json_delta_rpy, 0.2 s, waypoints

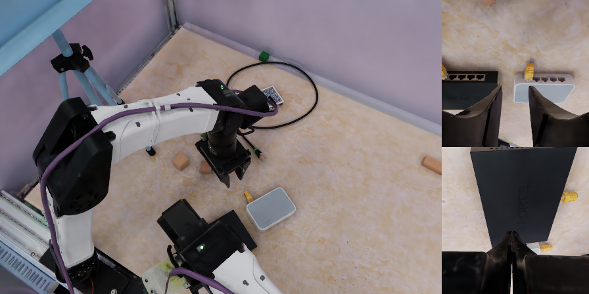R 167 70 75, 3 16 -99, 48 87 15, 0. L 331 124 79, 1 -2 -100, 89 -45 2, 30. Camera 65 -2 762, 41 24 -88, 50 -86 0

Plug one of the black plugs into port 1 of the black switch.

{"right": {"position": {"x": 18.3, "y": -10.4, "z": 33.8}, "rotation": {"roll": 10.5, "pitch": -6.8, "yaw": -2.9}, "grip": 0.18}, "left": {"position": {"x": 69.5, "y": -0.1, "z": 2.5}, "rotation": {"roll": 0.9, "pitch": 0.1, "yaw": -1.0}, "grip": 0.35}}
